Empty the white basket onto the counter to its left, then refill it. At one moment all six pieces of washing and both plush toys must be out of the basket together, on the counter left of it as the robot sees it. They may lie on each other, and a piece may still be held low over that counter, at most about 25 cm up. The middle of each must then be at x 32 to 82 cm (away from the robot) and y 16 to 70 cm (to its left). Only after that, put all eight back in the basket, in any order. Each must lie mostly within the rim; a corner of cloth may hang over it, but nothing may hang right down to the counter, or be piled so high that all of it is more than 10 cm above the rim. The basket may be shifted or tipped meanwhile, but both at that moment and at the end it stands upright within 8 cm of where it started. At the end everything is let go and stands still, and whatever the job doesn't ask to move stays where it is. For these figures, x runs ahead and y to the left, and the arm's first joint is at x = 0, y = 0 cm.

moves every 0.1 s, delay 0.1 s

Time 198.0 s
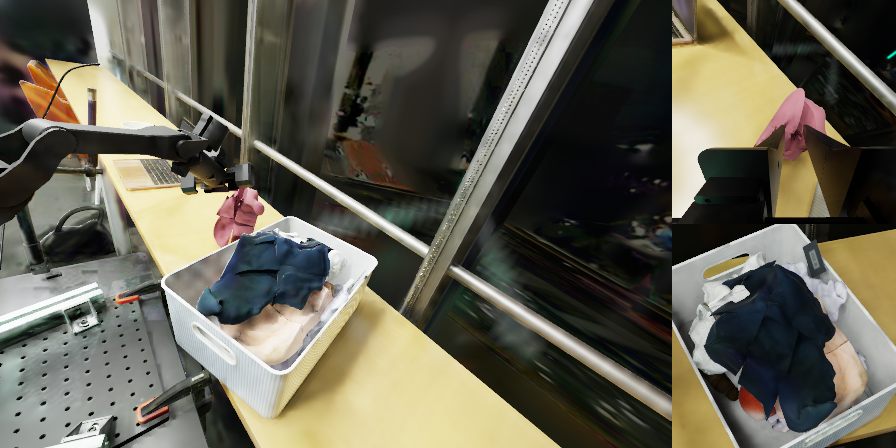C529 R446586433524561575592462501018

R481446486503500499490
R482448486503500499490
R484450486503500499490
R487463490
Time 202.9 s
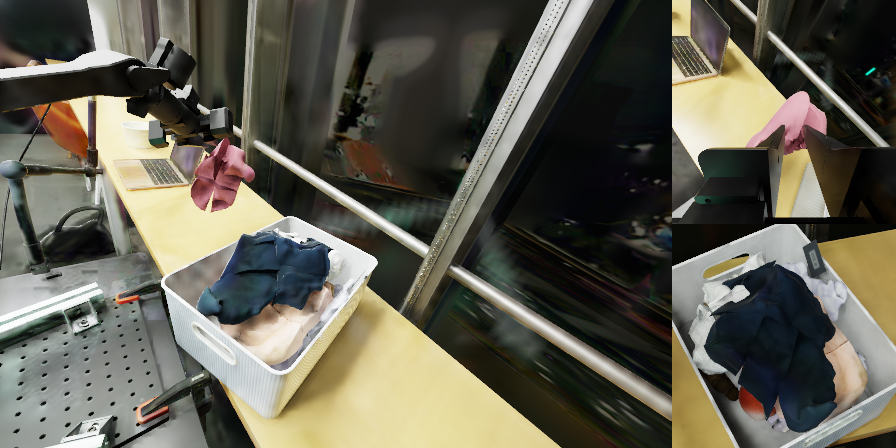C529 R438557424527556578592460497018

R520478461502510502490
R522475456502511502490
R523475455502511502490
R524476455502511503490
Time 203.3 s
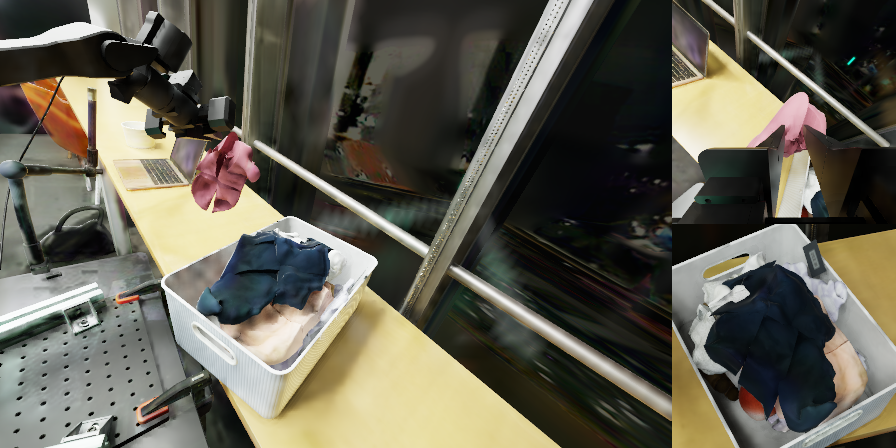C529 R447546406537554575591463482018

R524476454502511503490
R526480454502511502490
R529482455503511501490
R533486456503512501490
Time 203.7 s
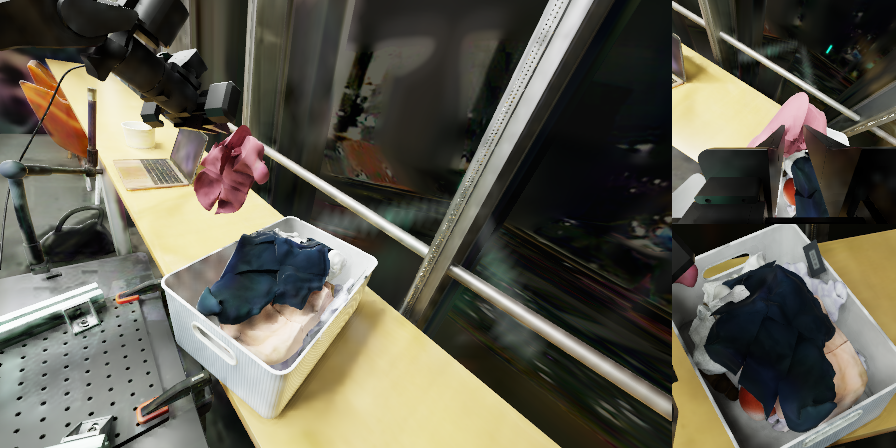C529 R458537387548553570588466466018

R534489456503513502490
R537493457502514501490
R538496458502514500490
R539498459502514500490
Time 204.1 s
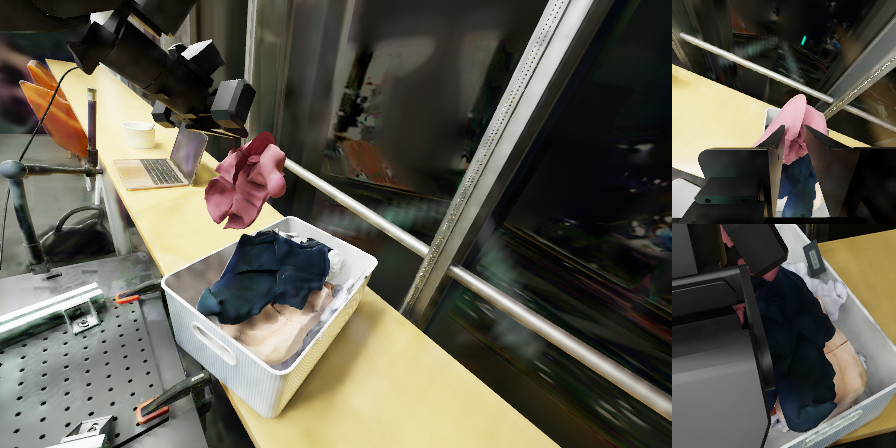C529 R473534368560551562580468449018

R540500459503514500490
R541500460503513500490
R542502461502513501490
R539504462501513502490
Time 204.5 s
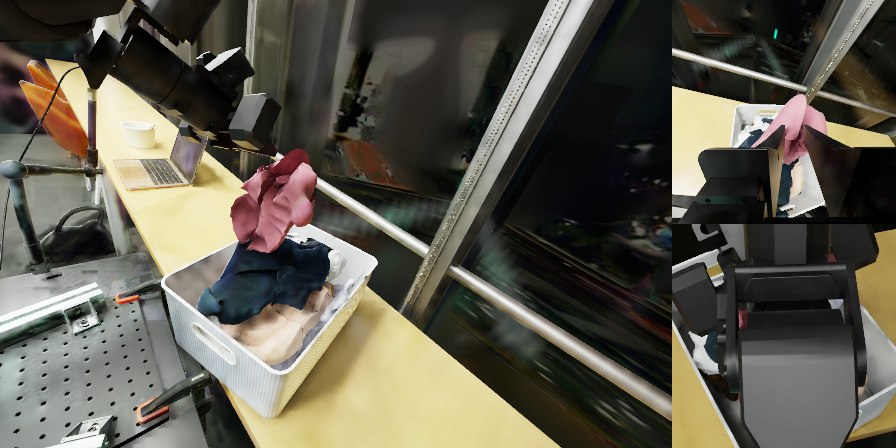C529 R489534351571549551569470434018

R538510462501513503490
R528522473498510507490
R520533483496506510490
R509539493494503513490
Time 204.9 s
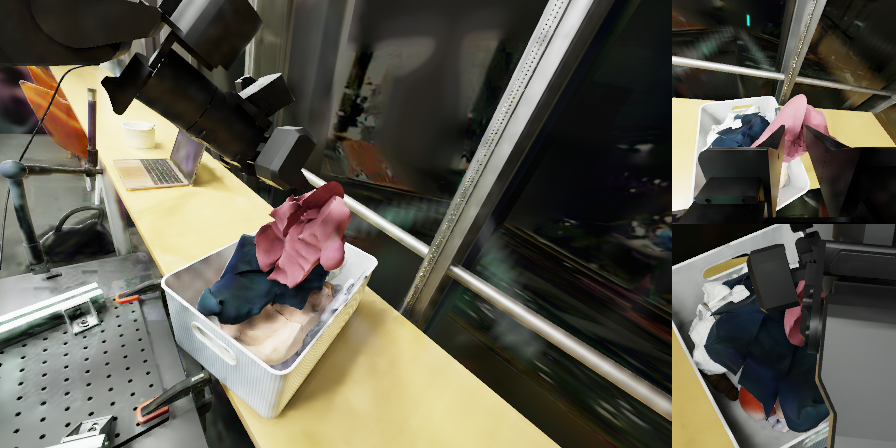C529 R501542339573557539561474425018

R505543498494501514490
R502543502494500513490
R502543505495500512490
R502537507496500509490
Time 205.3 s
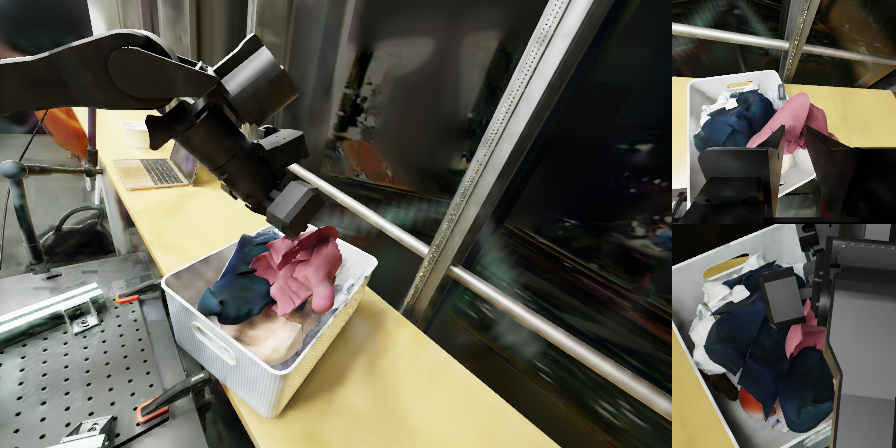C529 R502559339561571534564480426018

R502531508497500506490
R504528509498500504490
R504527511498500504490
R504528511498500504490
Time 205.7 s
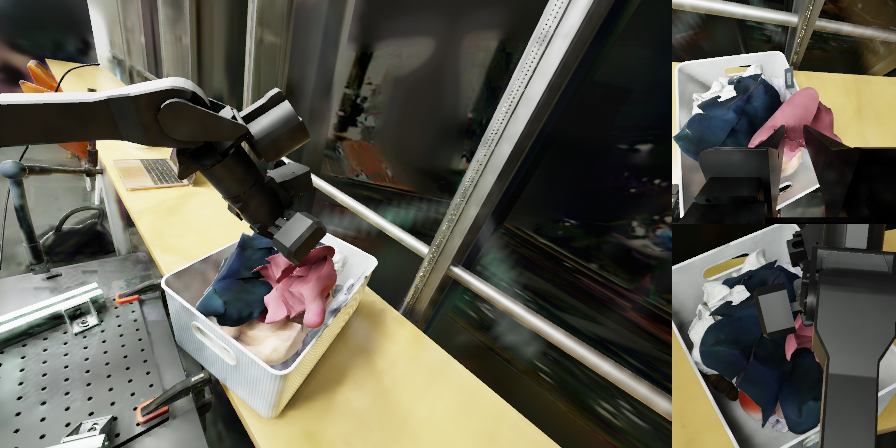C529 R503571342557576531565482427018

R503528512499500503490
R504529512499500503490
R504529513498500504490
R503527513498500503490
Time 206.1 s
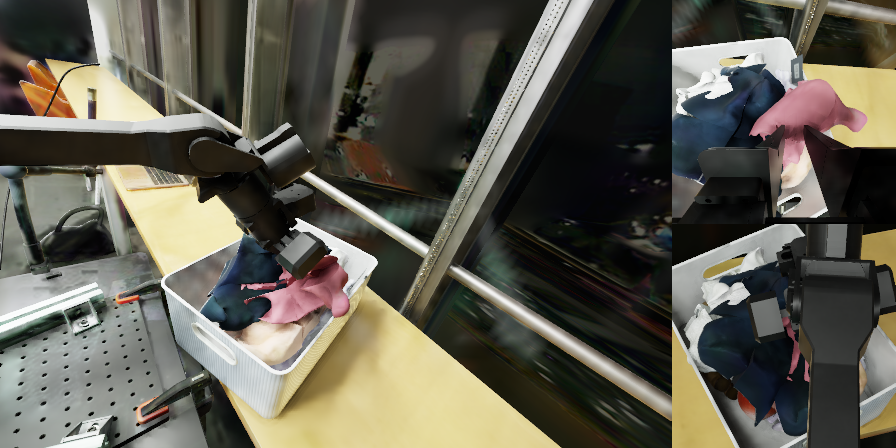C529 R505581346554579529565482427017

R503529513499500503490
R502529512499499504490
R502527511498499504490
R499521509498499504539
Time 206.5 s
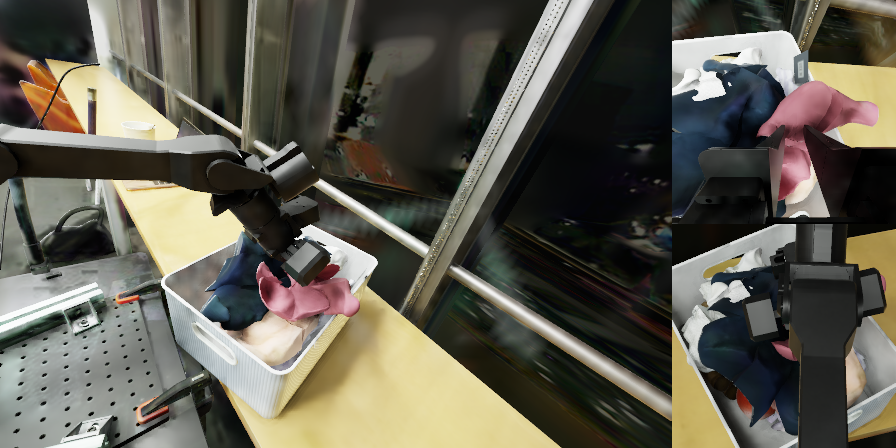C529 R507587349555579528565481426017

R497514505499499503539
R496512504500499503534
R499508500499500502512
R500504500
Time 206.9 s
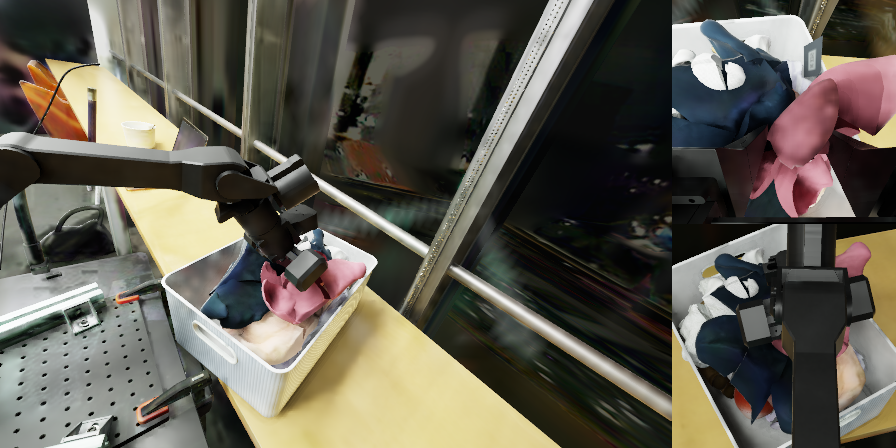C529 R506593352551582528567484427056

hold
hold
hold
hold
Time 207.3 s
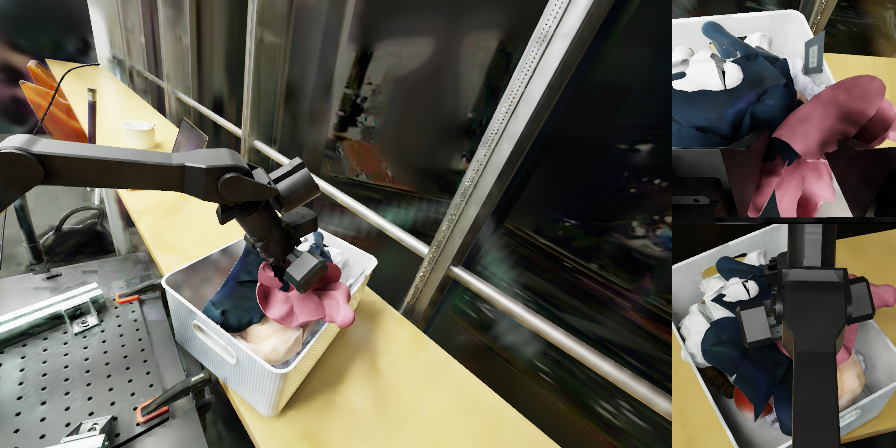C529 R506593351551582528567484427055

hold
hold
hold
hold
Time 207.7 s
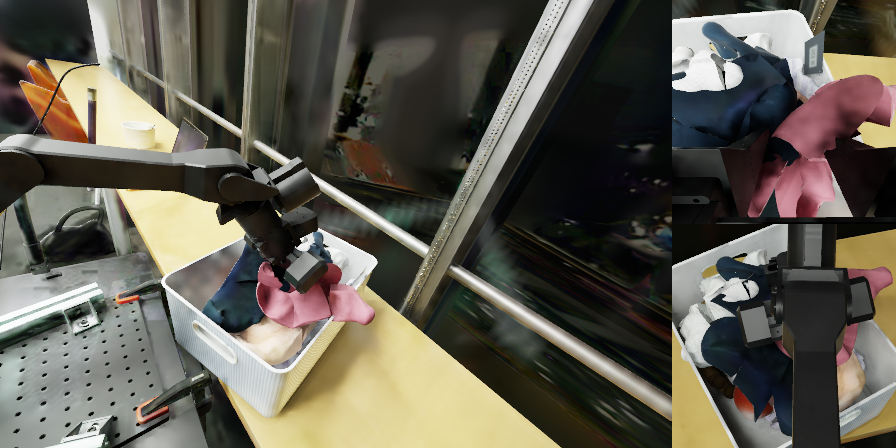C529 R506592351551582528567484427055

R497492498501500499500
R495482497
R491471495502500497500
R488463494502500496500
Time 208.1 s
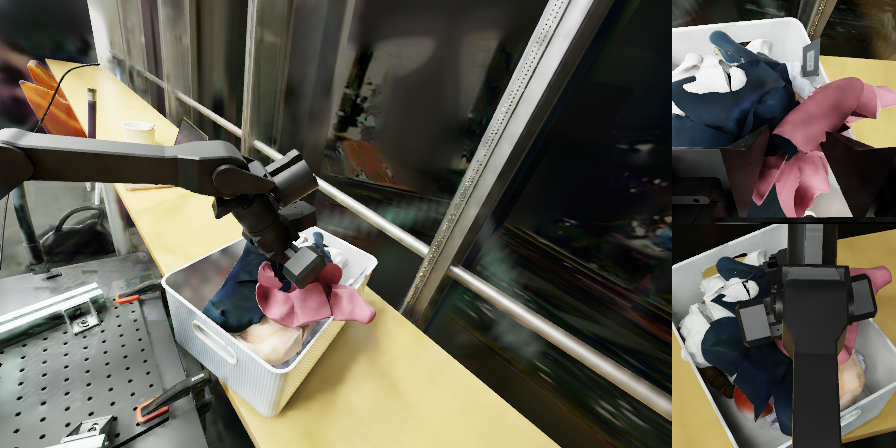C529 R504586350552580529566483427055

R488461493502500496500
R487462493502500496500
R487462493502500496500
R488461494502500496500
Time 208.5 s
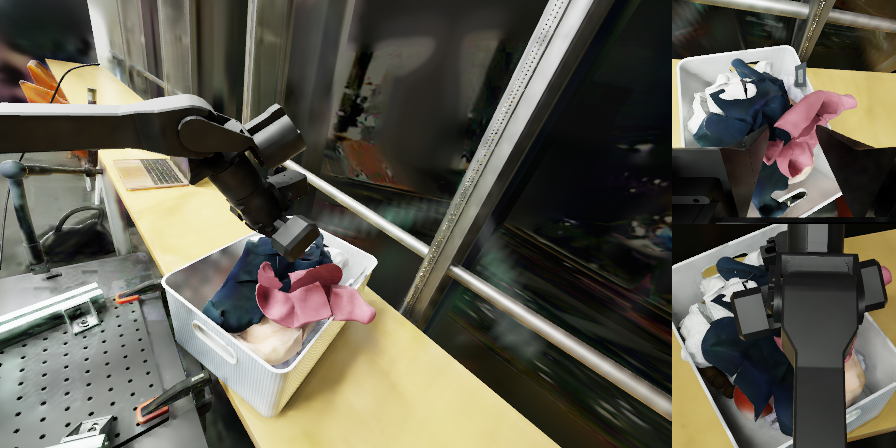C529 R499570348557576531565482426055

R491469495502500497500
R492477496
R496490498
R499496499
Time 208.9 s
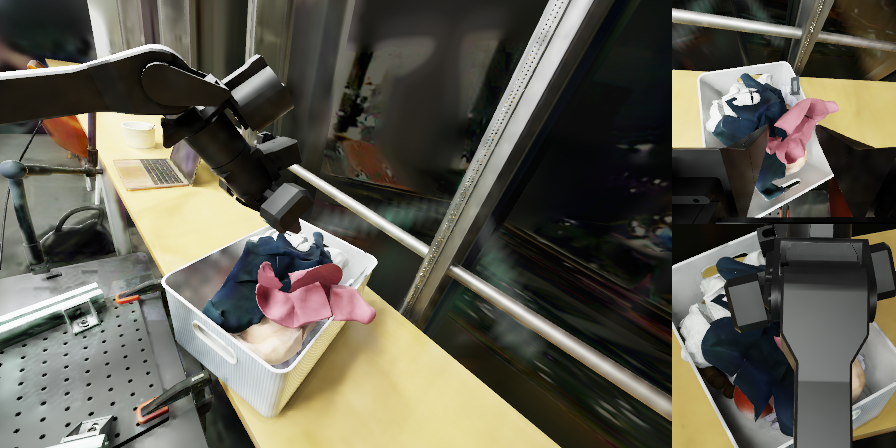C529 R496560346559574533565481426055

hold
hold
hold
hold
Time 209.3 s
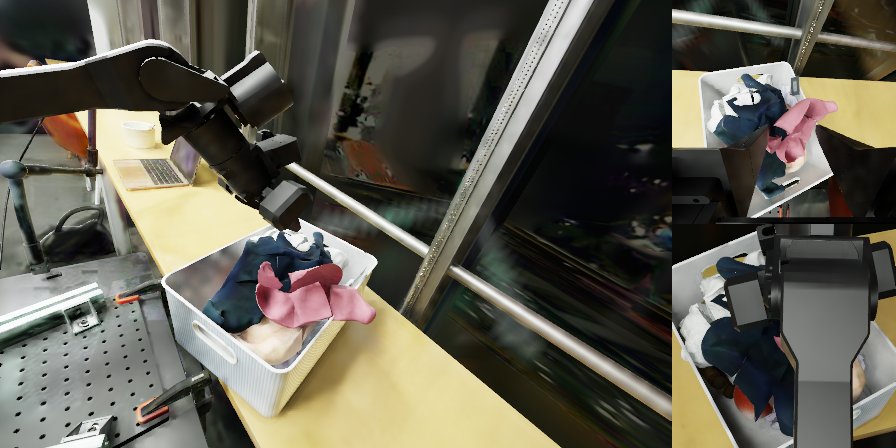C529 R497560347559574533565481426055

R506504498502504499527
R512506496505509499527
R522510492508516498515
R528511489510521498500
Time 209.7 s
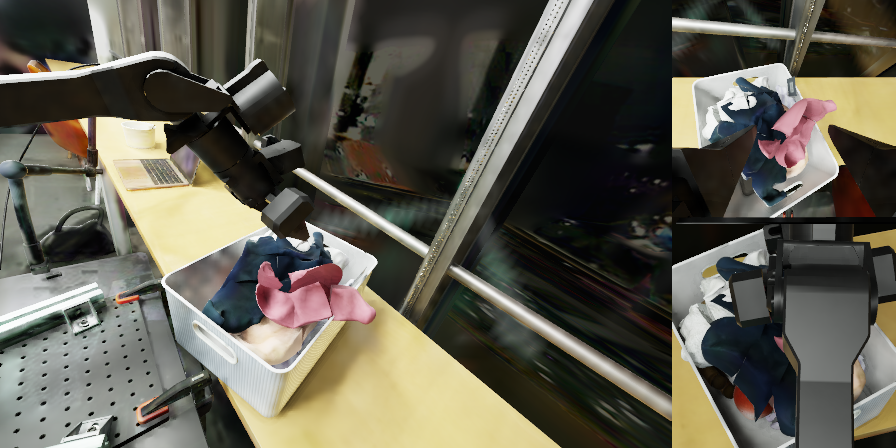C529 R501563345563571530556485418083

R532514488512525497500
R533515487513526497500
R533516487512526498500
R533514488512526498500
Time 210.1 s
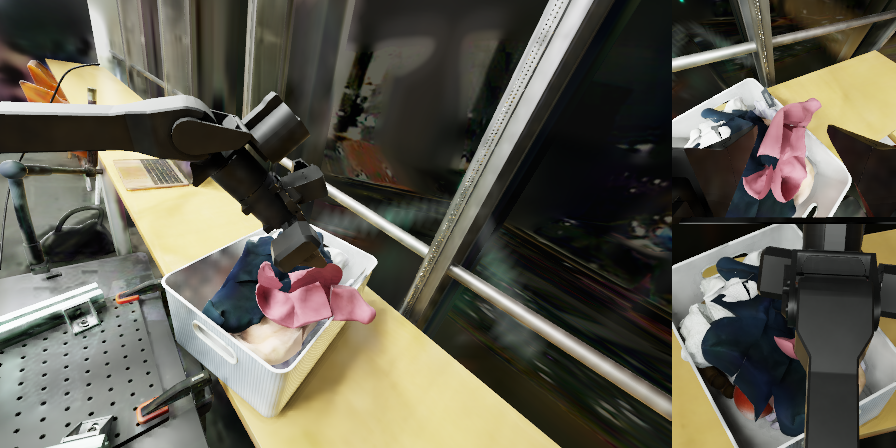C529 R513569339574565516523497403082

R532514488512525497500
R532514489512524497500
R527517491509518499500
R522518493506513500500
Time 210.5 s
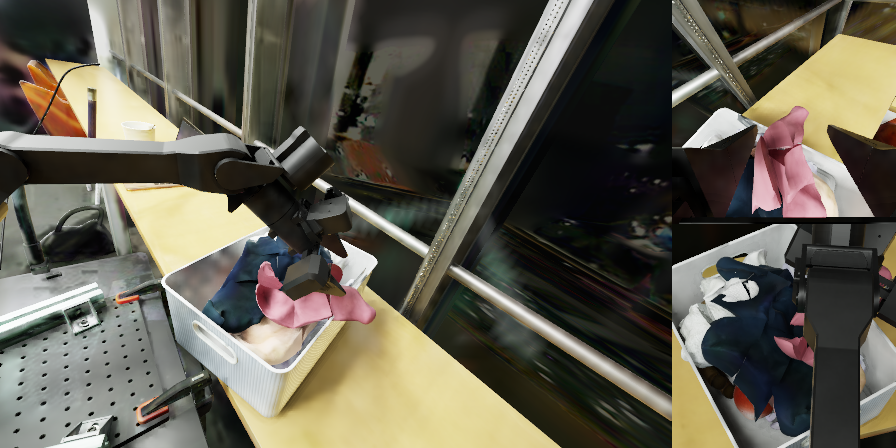C529 R524576334579561499490512401082

R517520496503507500500
R515522497501504501500
R512523499
R512523499499501501500
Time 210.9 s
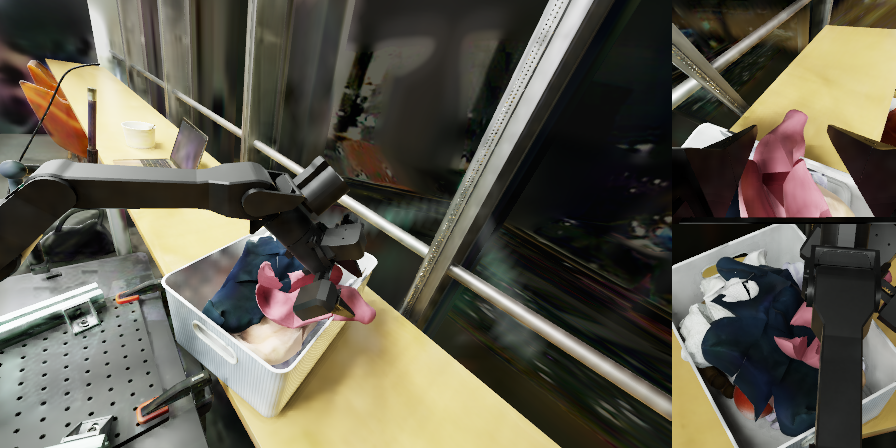C529 R529585332578563495483513402082

R510522500499500502500
R510520499
R506511500500500501460
R502504500500500500460
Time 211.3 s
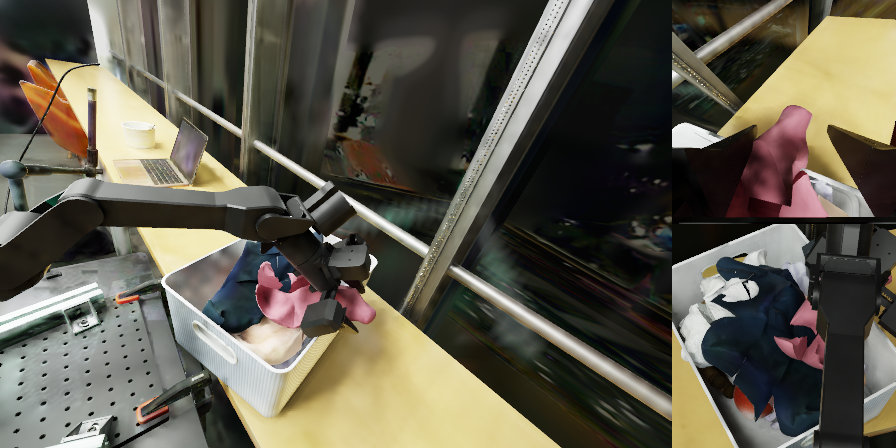C529 R533593332577564494482512402067

R500499500500500500460
R500499500500500500460
R500499500500500500466
R500500500500500500470
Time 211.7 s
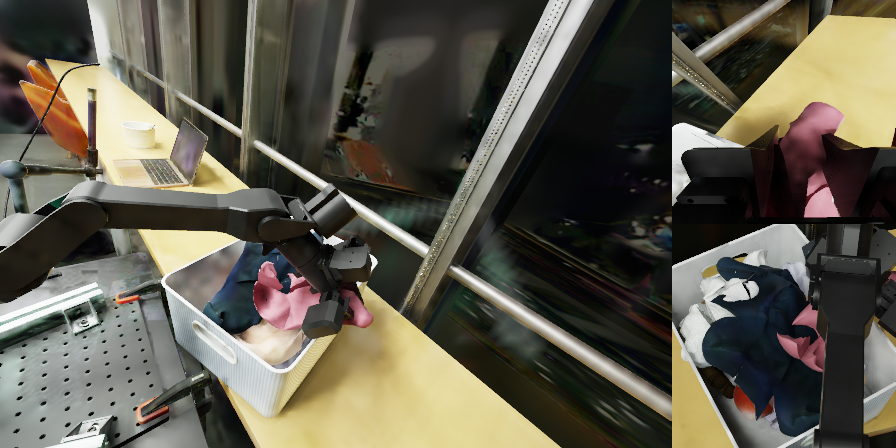C529 R533593332576564494482512402031

R500499500500500500470
R500500500500500500470
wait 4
R499493505500496498490
R499485510500493497490
R497482514499489497490
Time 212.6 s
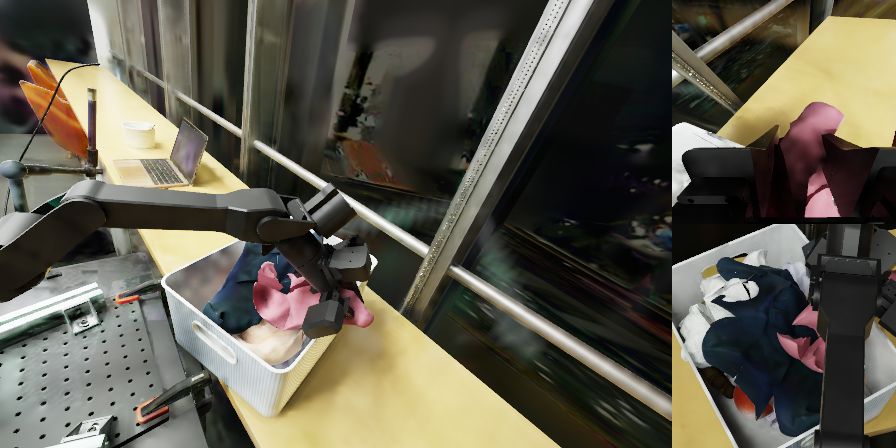C529 R533591333578563497486513402031

R496482518498486497490
R492488524496480498490
R489493528496476498490
R487495532495473498490
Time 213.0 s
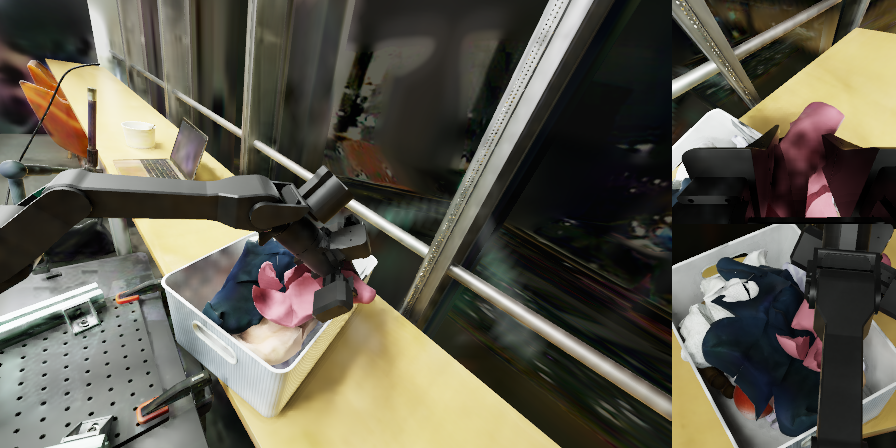C529 R532585342578560515512509401031

R486497533495472499490
R485502531495473499490
R484505529495474499490
R484511526495476500490
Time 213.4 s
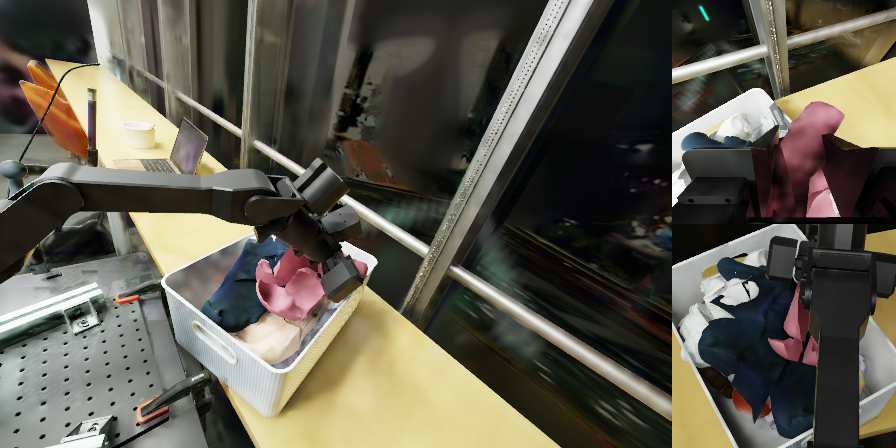C529 R528584356570560540547504412030

R484513524495477500490
R485515520496481501490
R486516517496485502490
R491512510498491502528
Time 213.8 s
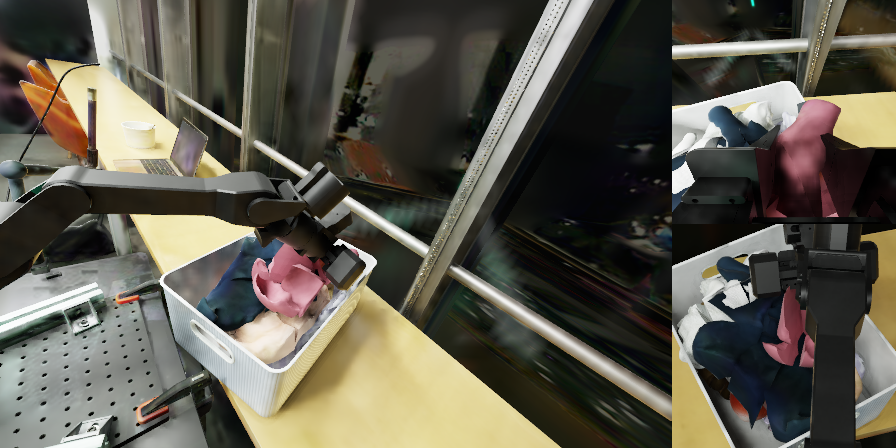C529 R523587365557562554569499428020

R496508504499497501536
R499504501500500501534
R500500500500500500512
hold
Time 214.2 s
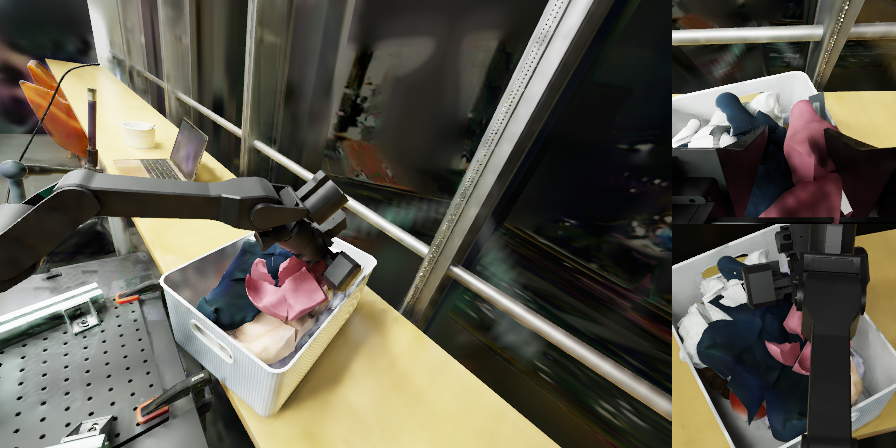C529 R521590366554564555571500430056

hold
hold
hold
hold
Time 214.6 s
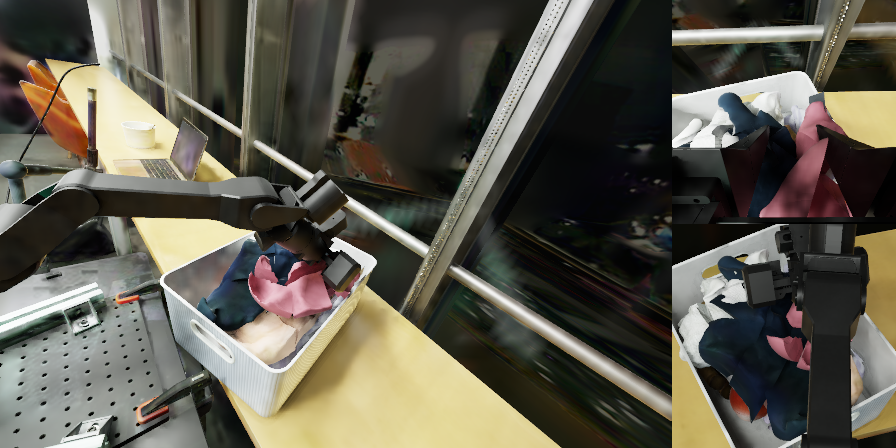C529 R521590366554564555571500430054

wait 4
R497492497
R494485494501500499500
R490474490
R488468488501500498500
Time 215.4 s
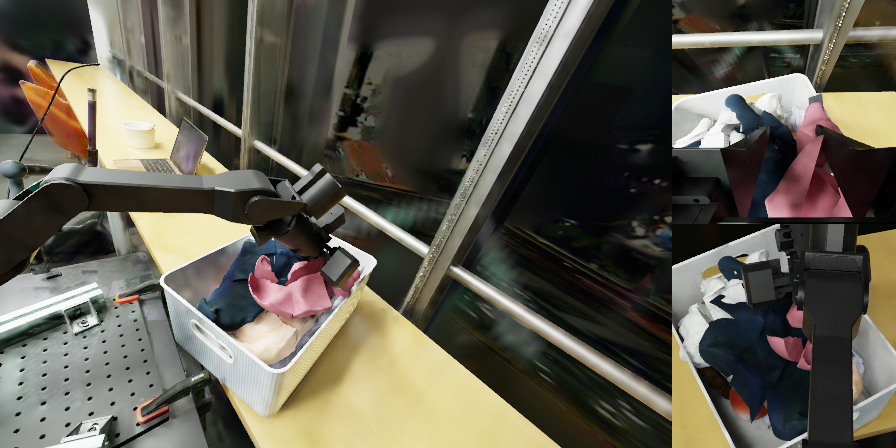C529 R519584364555563556571500430054

R487465486501500497500
R487464486501500497500
R487467486501500498500
R487466487502500498500
